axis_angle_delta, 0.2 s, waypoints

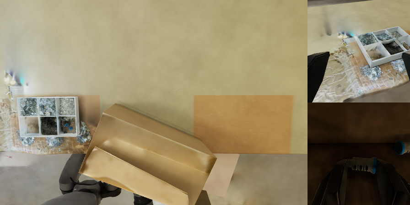R 298 -346 19, 74 -34 -57, -41 -91 1, 29. L 164 278 227, 89 -36 -28, -36 -93 2, 82. Camera 523 -384 950, -11 4 -99, 0 -100 -4

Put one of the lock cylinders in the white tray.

right position: -0.6 1.1 2.0; rotation: 0.06 -0.85 0.51 2.0; gripper: 0.0
left position: 0.0 0.0 0.0
